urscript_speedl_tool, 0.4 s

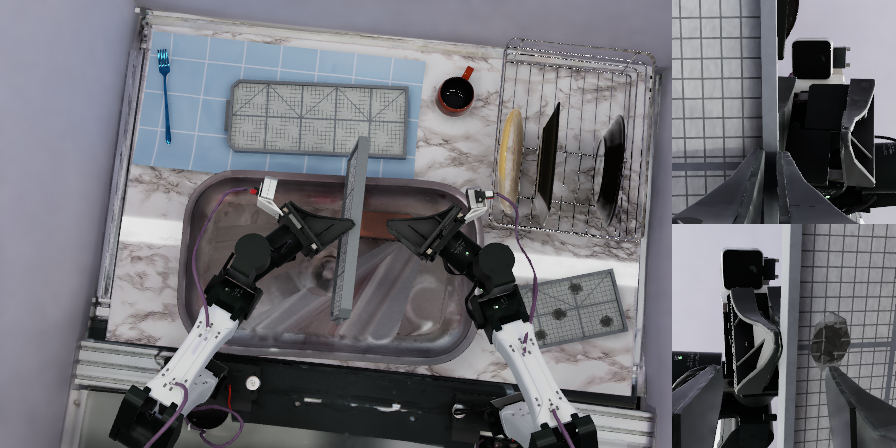R 104 1224 171, -74 10 66, 9 100 -5, 46. L 11 1235 176, 78 13 62, 13 -99 5, 7. Camera 1505, 0 99 14, 100 0 0

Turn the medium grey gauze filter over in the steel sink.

speedl(in_tool([-0.007, -0.003, 0.009, -0.01, 0.05, 0.06]), a=5) # right
rq_move(119) # right
speedl(in_tool([0.000, -0.004, -0.001, 0.01, -0.01, 0.02]), a=5) # left
rq_move(255) # left
